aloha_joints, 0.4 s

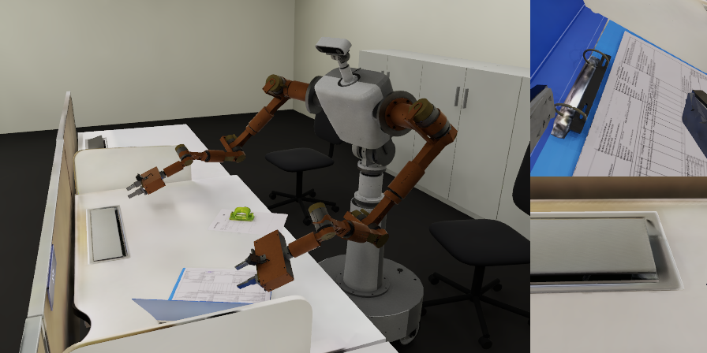R joints 143 -58 -88 -77 0 44 36, 909 -561 83, 88 -24 -40, -26 -96 0, 83. L joints 18 93 -117 -79 -25 75 18, 896 341 120, 66 -54 -52, -40 -84 37, 57. Base. Camera 1508 1361 858, -53 -78 -34, -83 56 0
[0.314, 1.615, -2.036, -1.386, -0.442, 1.312, 0.315, 0.68, 2.496, -1.017, -1.538, -1.352, -0.004, 0.771, 0.634, 0.99, 0.000, 0.000, 0.000]

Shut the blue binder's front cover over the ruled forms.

[0.455, 1.713, -2.358, -1.538, -0.634, 0.997, 0.379, 0.69, 2.496, -1.017, -1.538, -1.352, -0.004, 0.771, 0.634, 1.00, 0.000, 0.000, 0.000]
